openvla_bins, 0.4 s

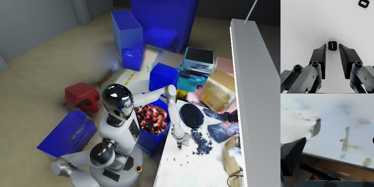R 20 757 893, 82 47 33, -14 72 -67, 98. L 387 525 1332, 25 72 65, -27 69 -67, 23. Camera 1347, 0 -69 -72

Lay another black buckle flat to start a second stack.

128 128 128 128 128 128 255 126 123 120 128 132 133 61
